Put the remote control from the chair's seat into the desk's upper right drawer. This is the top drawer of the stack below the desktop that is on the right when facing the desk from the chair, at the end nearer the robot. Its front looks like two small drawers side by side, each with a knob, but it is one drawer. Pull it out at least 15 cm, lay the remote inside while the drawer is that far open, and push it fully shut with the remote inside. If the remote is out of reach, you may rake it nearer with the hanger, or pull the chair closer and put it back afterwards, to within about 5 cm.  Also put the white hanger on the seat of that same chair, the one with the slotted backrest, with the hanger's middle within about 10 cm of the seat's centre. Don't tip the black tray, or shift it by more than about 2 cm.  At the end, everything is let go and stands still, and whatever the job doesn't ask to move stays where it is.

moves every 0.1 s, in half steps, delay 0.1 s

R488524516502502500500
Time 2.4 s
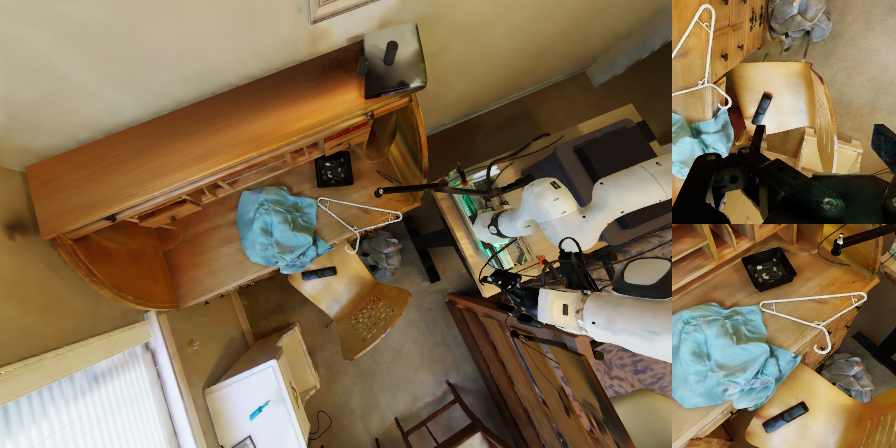C582 R604662224475597505555519419089e713604297

R476546529504506501500
R474546531504506501500
R465556541506508501492
R460562544506508501492
R455570549506508501493
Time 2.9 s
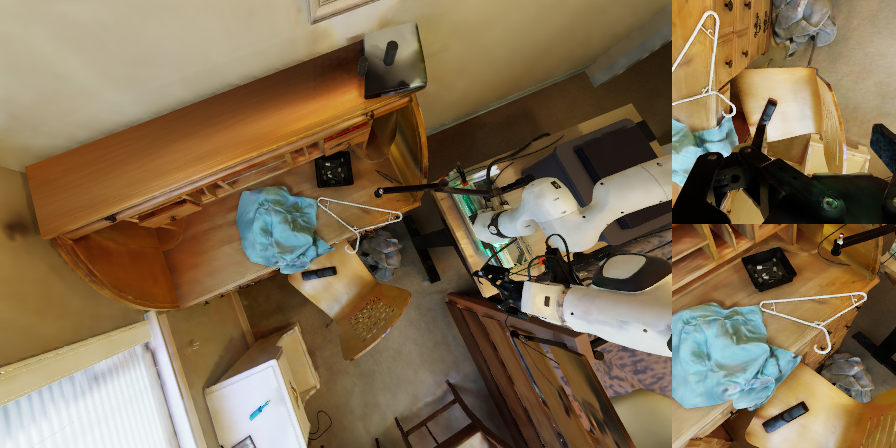C582 R601669229476597508553520418084e713604296

R464554539506506501500
R464556539506508501495
R461558540506508501495
R456568547505508503495
R462554536505508503500
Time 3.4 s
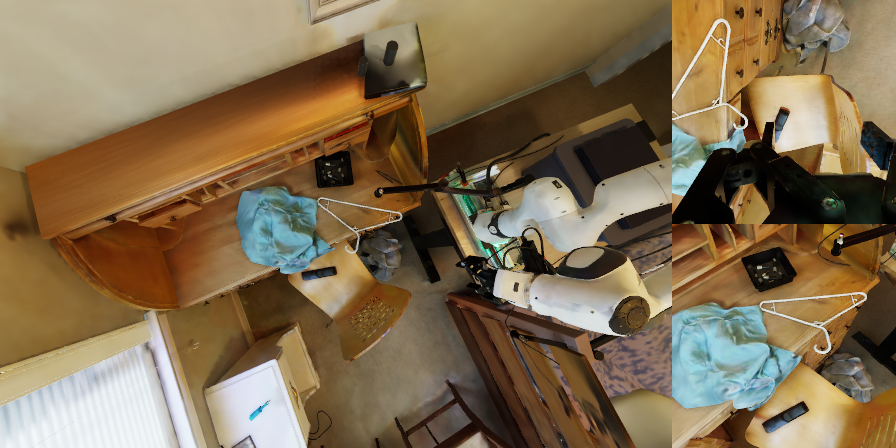C582 R596681236476596513550523417075e711603293

R464556539506508501494
R461560540506510501494
R456568547506510501500
R464554537506508501500
R462558538506508501496
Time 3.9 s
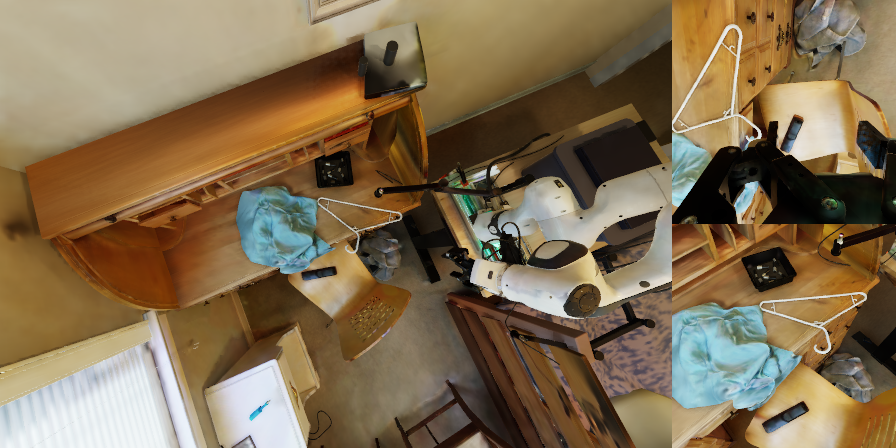C582 R590692244476596517546527415069e707601290

R459560540506510501500
R456570547506510501500
R464556537504508501500
R464560537506508501495
R462562538506510501495
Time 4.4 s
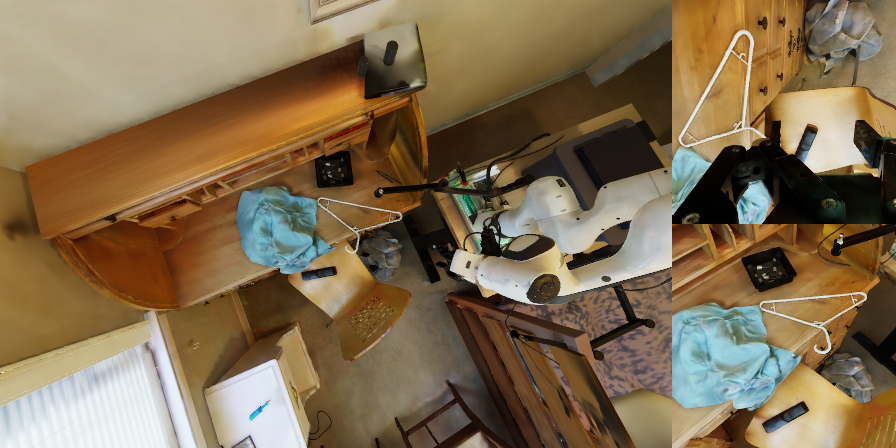C582 R585703251477595521543530415064e700598285

R456572545506510501500
R465558535504508501500
R465562535506508501495
R462564536506508501495
R457572541508510502495
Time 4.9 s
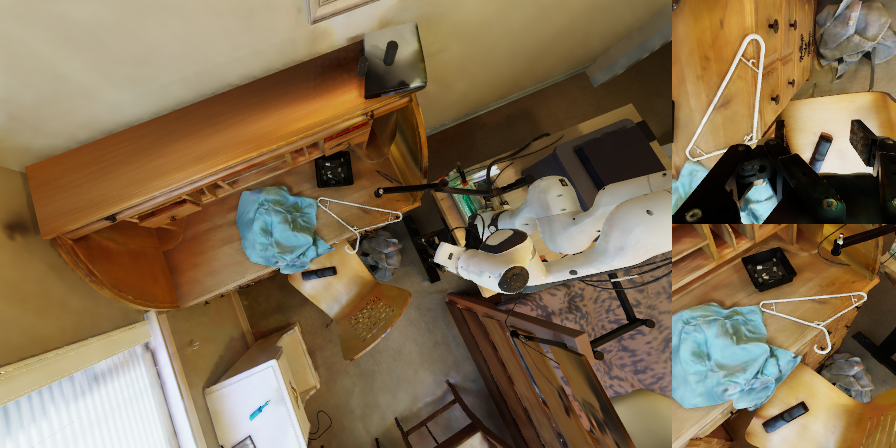C582 R580713258478594525540532414059e691596282

R466558531504508501500
R464562530504508501495
R459564533504508501495
R451570540506510501500
R458556527504508501500
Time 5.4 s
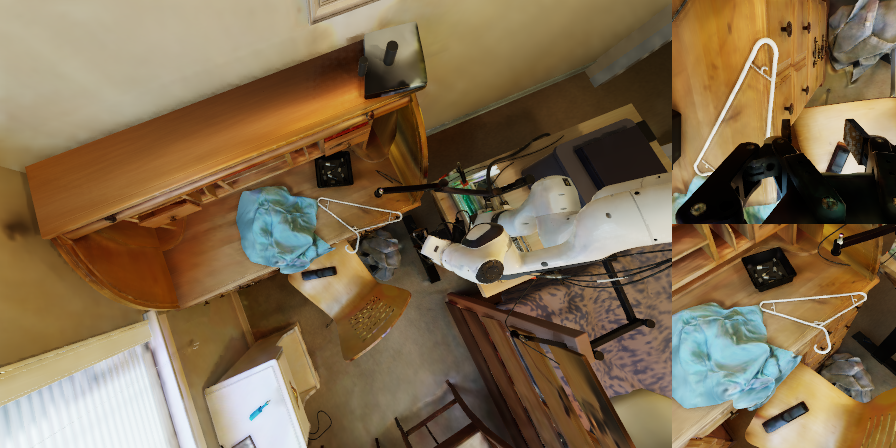C582 R575725266479593531535536414049e678594279

R455562526504508499494
R452566527504508501494
R446574534506510501500
R455560526502508500500
R455562526502508500496
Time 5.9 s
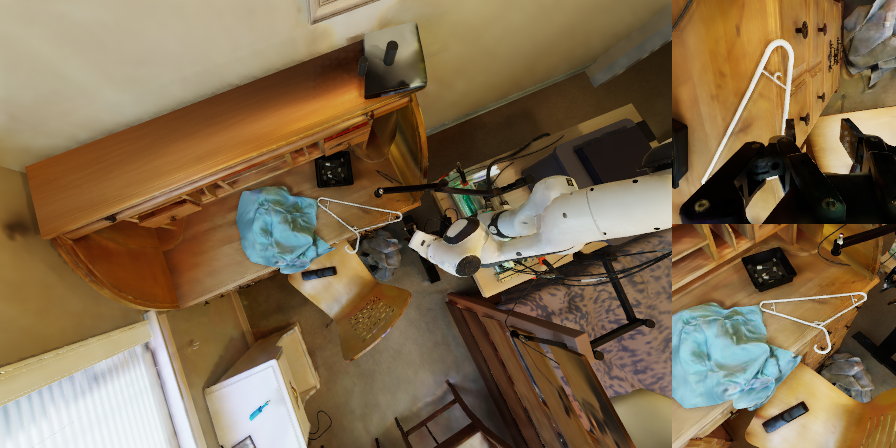C582 R570736274480591536531540414043e663596279

R455558526502508500500
R454556528503508503500
R458554527502508500500
R462546522502506500500
R465540518
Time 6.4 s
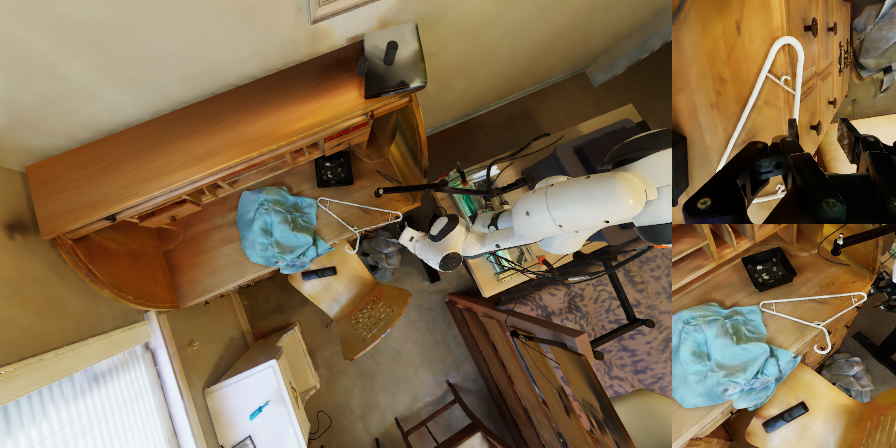C582 R565745279482590539528542414039e649599281

R467532517501504502500
R471526516
R474522514
R476520513501504502500
R476520513
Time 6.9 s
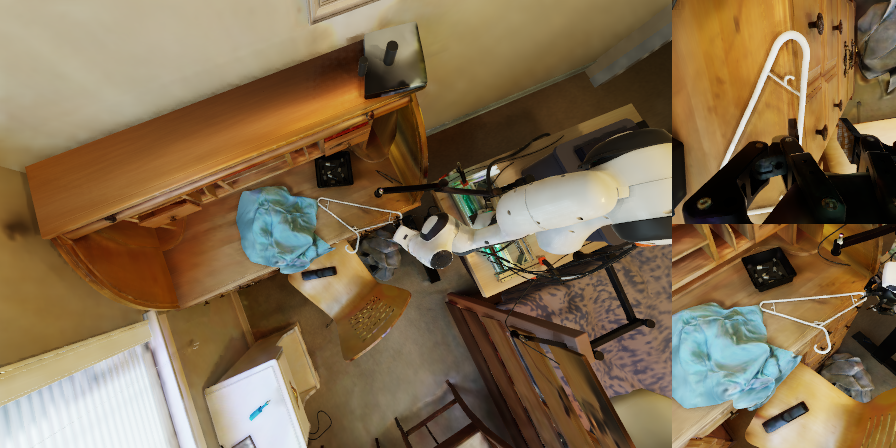C582 R563750281483590540527543414039e642602282

R476520513
R479514511
R482510508
R484506506
R485504504
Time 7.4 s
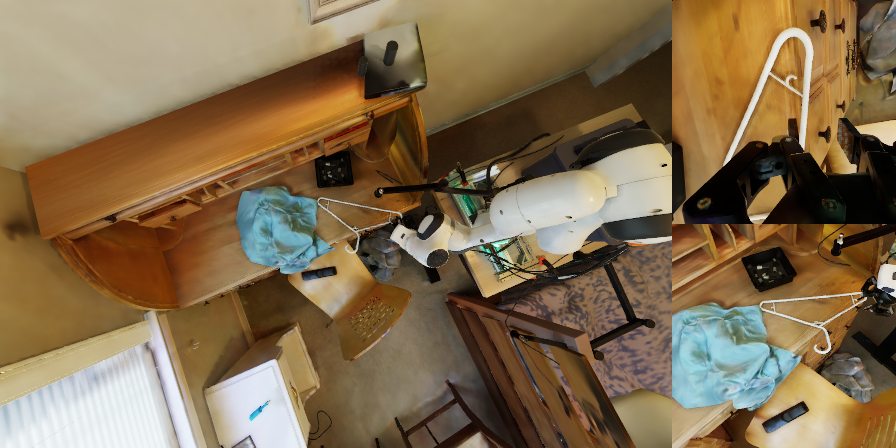C582 R561752283484590540527543414039e640603282

R485502504
R485502504
R489504503
R493504502
R496504501
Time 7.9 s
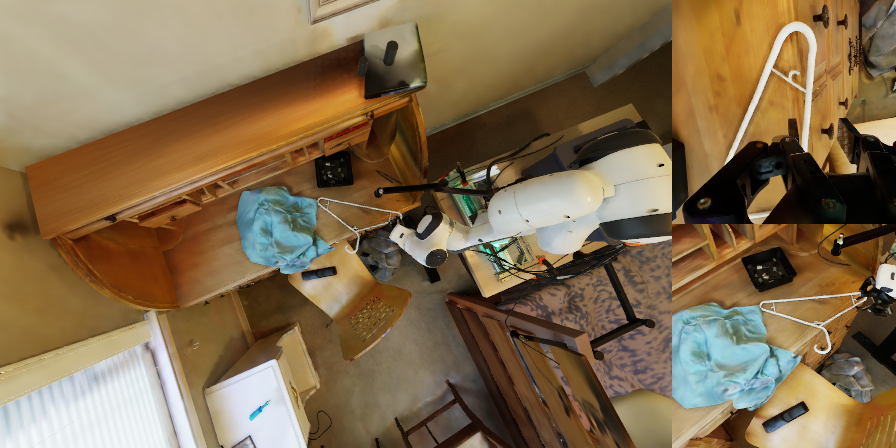C582 R560752283483590541526544414039e639603283

hold
hold
hold
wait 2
R499526512500500500496
R494552523
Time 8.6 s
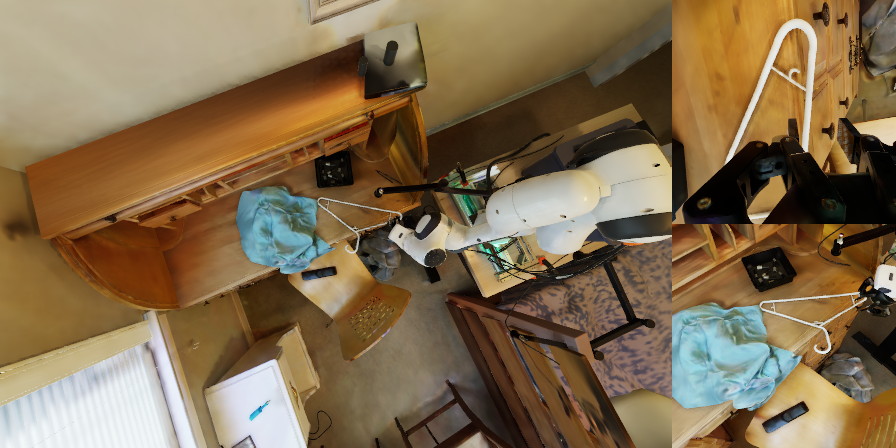C582 R559753283483590541526544414039e637604283

R494558525
R491570527
R486574525
R485564509497504503493
R488552491495506505493
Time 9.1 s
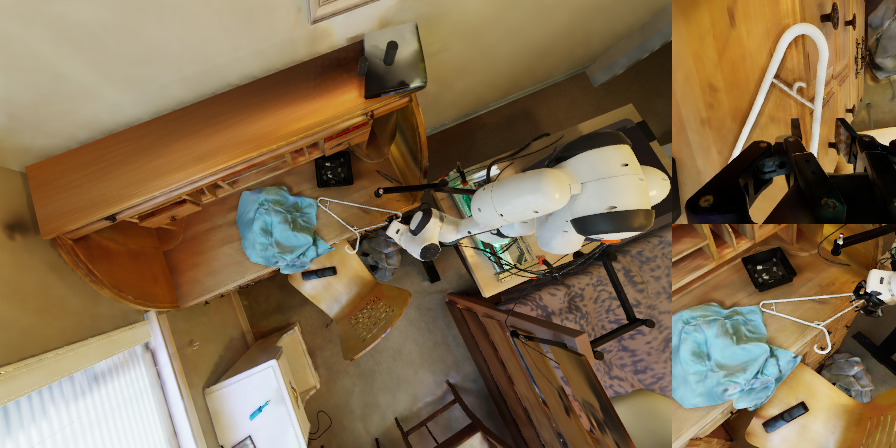C582 R559763289482590541525544414034e630609285

R490534467493506511491
R491520453492506515500
R492508447492504523500
R494502449491504529500
R497498454488502532500
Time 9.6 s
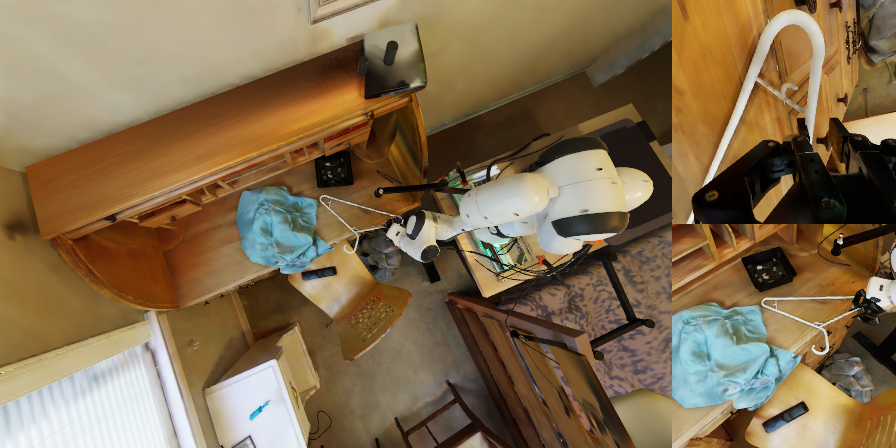C582 R557769283476590537519542411024e625613284

R500498459488502532500
R505498472490502522500
R506496475491500529500
R506496475490496533500
R507494479493496529500
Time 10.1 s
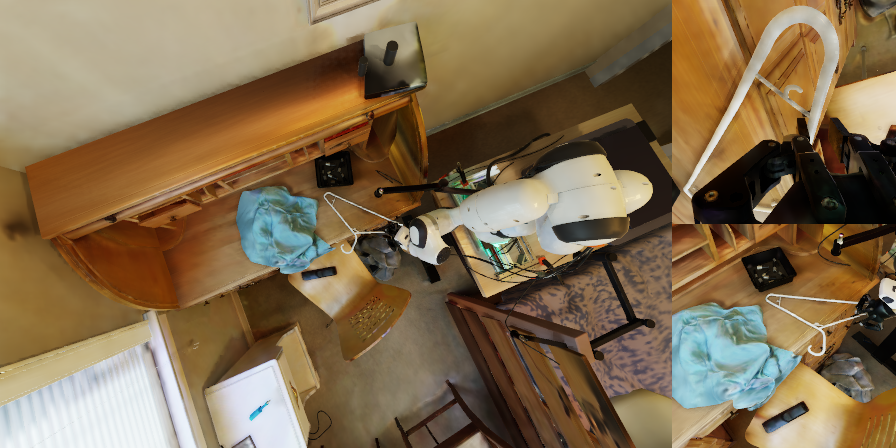C582 R556769278460586532512539409024e625613282

R505494481494496532500
R501490478493494537500
R501490478493494535500
R505490479494496532500
R504490483495496530500
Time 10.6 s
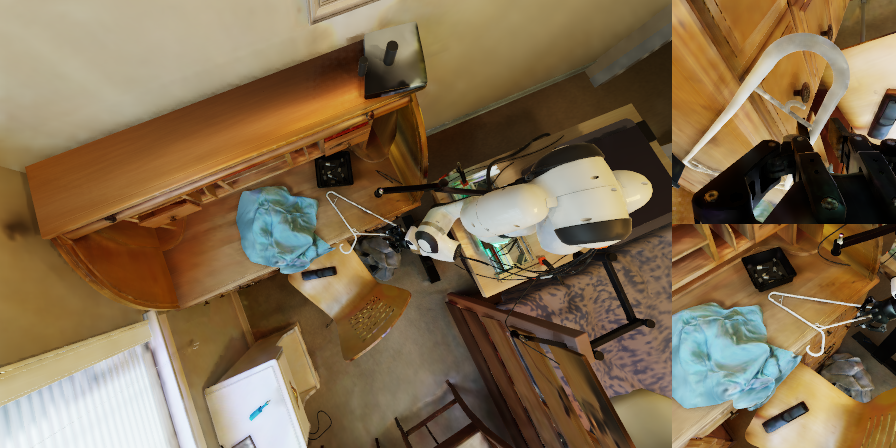C582 R555769274440576524508535407024e624613281

R505490489497498522500
R506492493499500512500
R505490497501500506500
R502490499
R502490500
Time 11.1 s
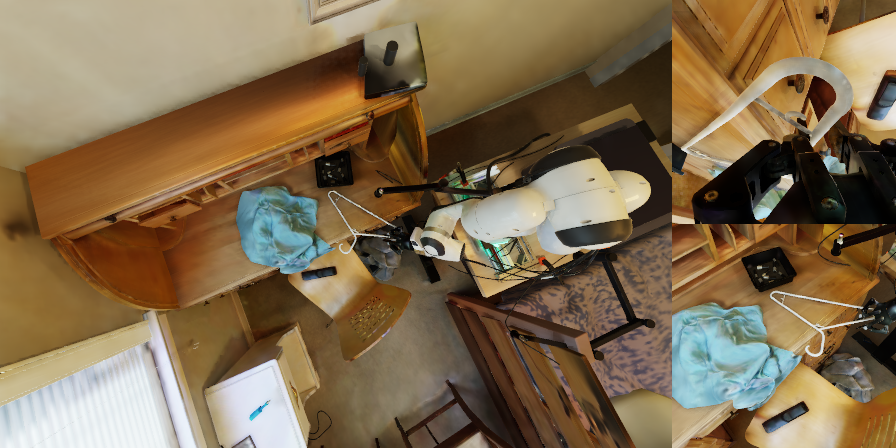C582 R556769272433571521506533406024e624613280

R502490500
R504490501
R504492501
R504492501
R502492500
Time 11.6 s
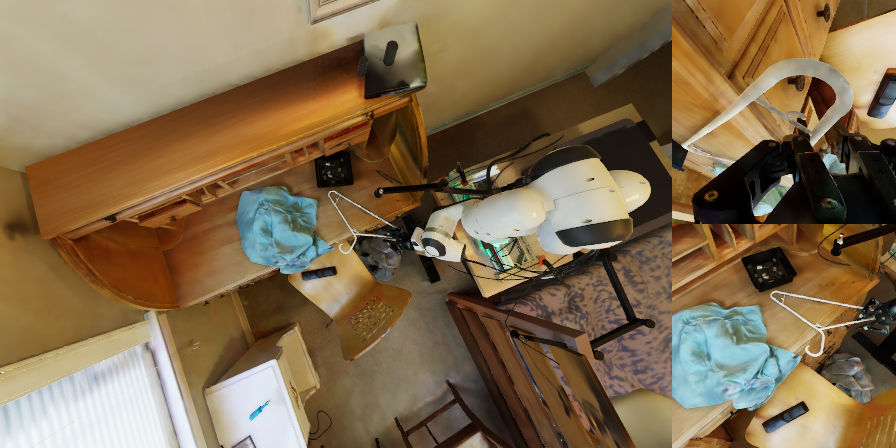C582 R556769272432570522505534406024e624613280

R500492502
R500494502
hold
hold
hold
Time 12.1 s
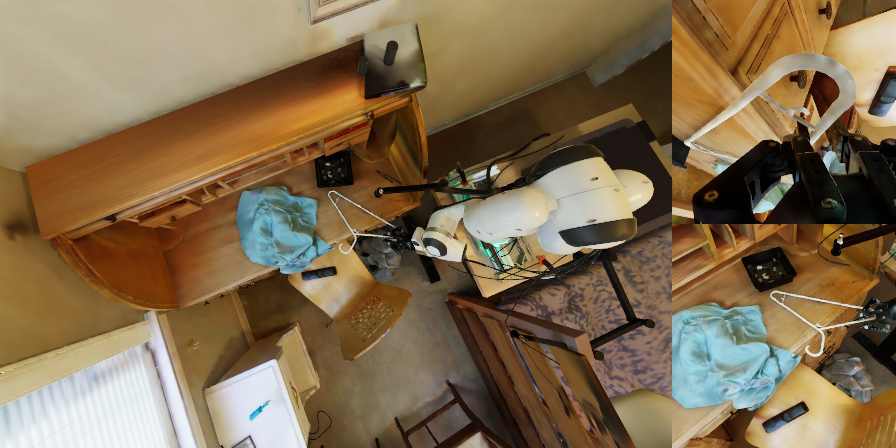C582 R556768272432570522505534406024e625612280

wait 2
R498502501500508500500
R497500503500514500500
R495500505500520500500
R491500502500522500500
R490500500502514500500
R488500497502508499500
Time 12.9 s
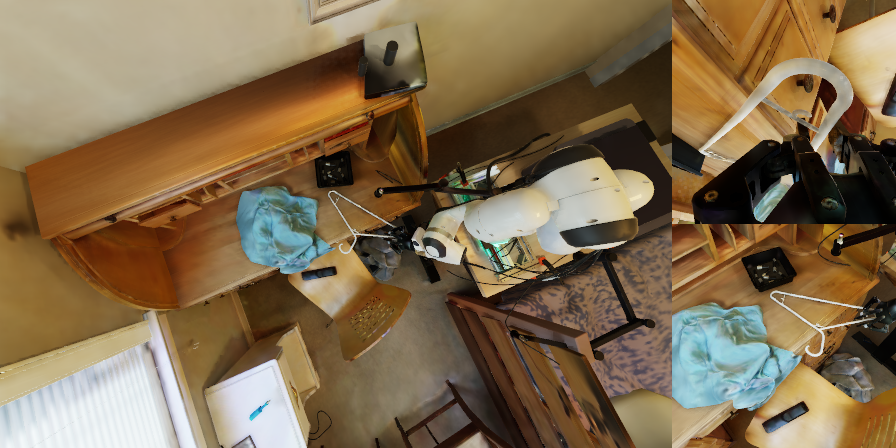C582 R556768274434570527496533406024e625612280

R491502496502502499476
R491502496504502499476
R491502496504500499479
R491502496504500499489
R493502496502500499493
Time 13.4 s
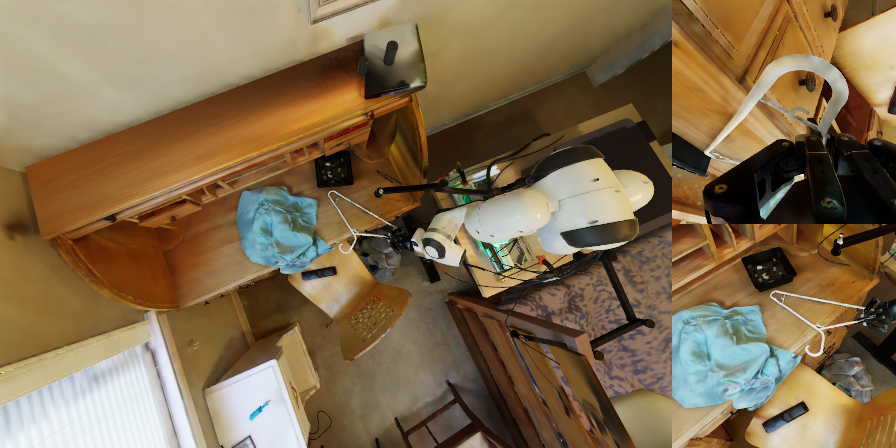C582 R556767273434570529494533406007e625612279

R494504499502500499493
R496506501502500499493
R498506501
R499508504
R501506504
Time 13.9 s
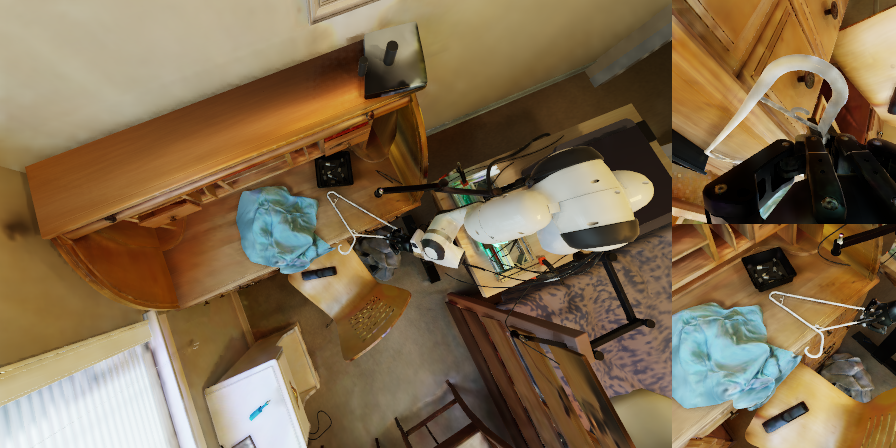C582 R555767273435570530494534406007e625612279

R501506502
R503482497
R507460489
R508436483
R512414478
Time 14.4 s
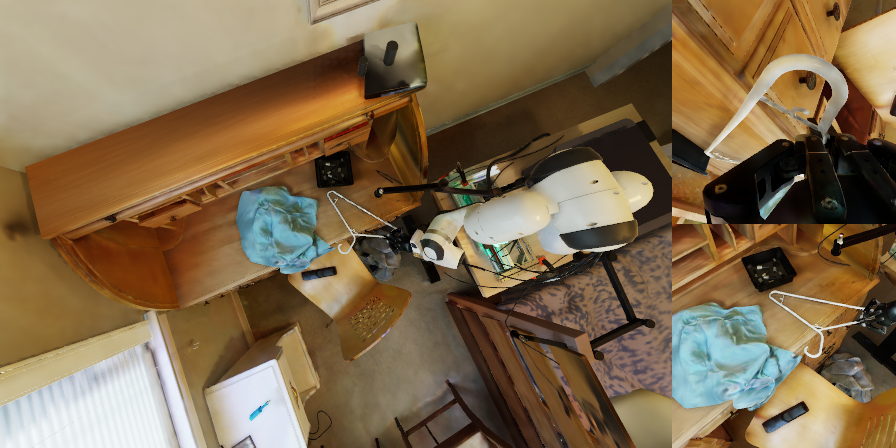C582 R555767273435570531493535407007e626612279

R513424482
R517440490
R521462497
R521478499
R521486499
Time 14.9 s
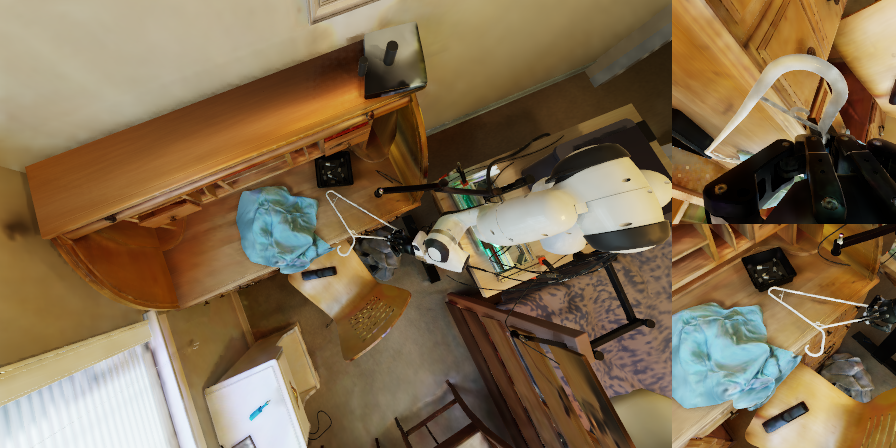C582 R554758270435569531493535407007e632608278

R517486498
R513486499
R508486500
R504490501
R501496502
